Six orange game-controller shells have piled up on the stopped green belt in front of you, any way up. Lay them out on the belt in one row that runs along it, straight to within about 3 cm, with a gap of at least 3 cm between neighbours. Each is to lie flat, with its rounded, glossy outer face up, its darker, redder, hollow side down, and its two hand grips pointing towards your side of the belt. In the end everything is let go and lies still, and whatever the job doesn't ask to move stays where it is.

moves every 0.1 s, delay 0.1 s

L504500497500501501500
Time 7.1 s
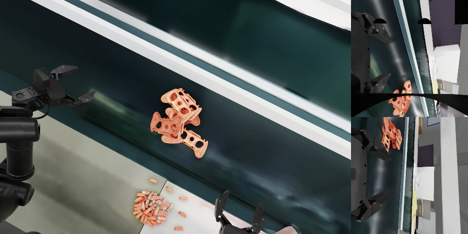C581 R559729221538526589592499461108e464721112 L422734323564558550561500421108e360728221

L508501494500503501500
L517501488500506502500
L523501484500508504500e487496508
L528502480500509504493e486495511
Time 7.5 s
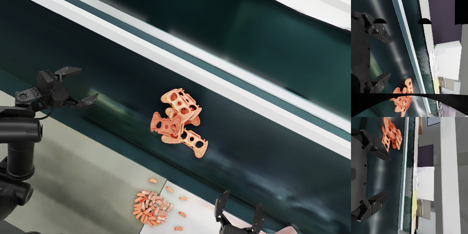C581 R559729221538526589592499461108e464721112 L427734320565560546557502418108e359727222

L528502479501510505493
L528503478501510505492
L529501479501510504495
L530501479500510504495
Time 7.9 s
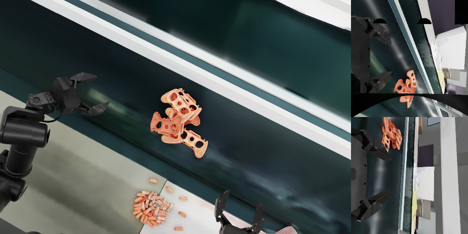C581 R559729221538526589592499461108e464721112 L437735311567564538545506411101e355726227

L529501480500509504500
L529501480500510504495
L529502479500510505500
L529501480501509505495
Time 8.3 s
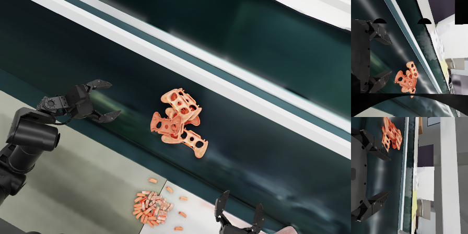C581 R559729221538526589592499461108e464721112 L449735303567568529532508406096e356724233

L529501479501510504500
L529502479500510504495
L528502480500510505500
L529501480501510505495
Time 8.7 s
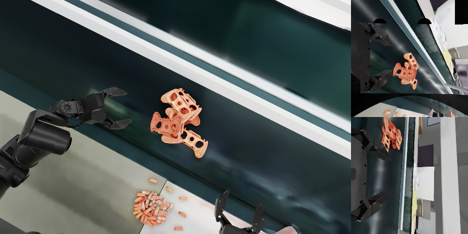C581 R559729221538526589592499461108e464721112 L460736295567572521519511402091e360722240

L528501481501509505500e521495514
L528502480500509504495e523495512
L530503478500510504500
L527502482500509504495
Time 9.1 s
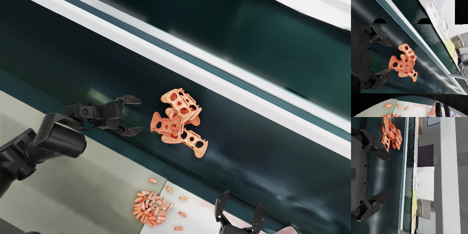C581 R559729221538526589592499461108e464721112 L471737286564576513505512401086e368719247

L524501483500508504500
L518501488500506503500
L515500490500505502500e516498502
L513501491500504502500e515499499
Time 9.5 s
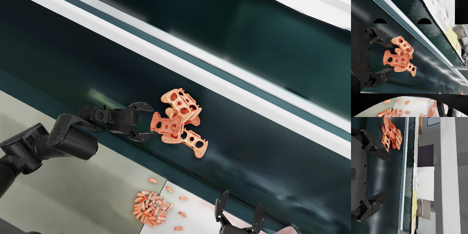C581 R559729221538526589592499461108e464721112 L480737281561579506494512401082e374716251

L512502491500504502500
L509501494501503502500
L507500495501503501500
L505500495
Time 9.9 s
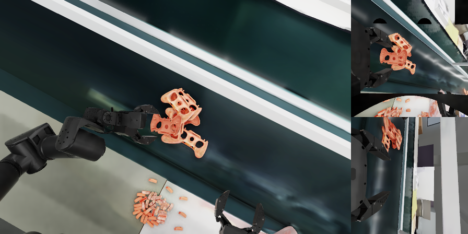C581 R559729221538526589592499461108e464721112 L484738278560580504489513401082e379715252

L505500496500502501500
L506500496
L506500496500502501500e509501496
L505501496e508502495
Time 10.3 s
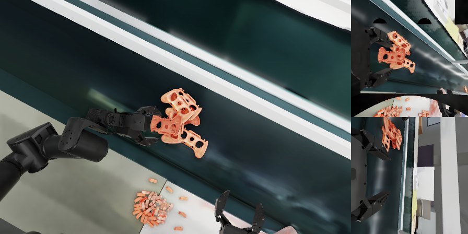C581 R559729221538526589592499461108e464721112 L486737276559581503487513402082e380715252

L503502497
hold
hold
hold
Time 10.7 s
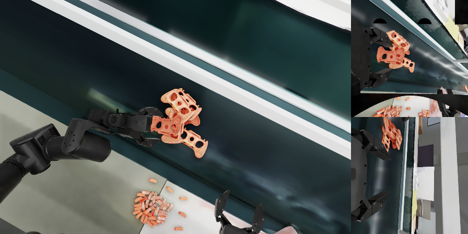C581 R559729221538526589592499461108e464721112 L487737275559581502486513402082e382715251

L500506501
L500510502
L500521505499501500500
L502528507
L506531506
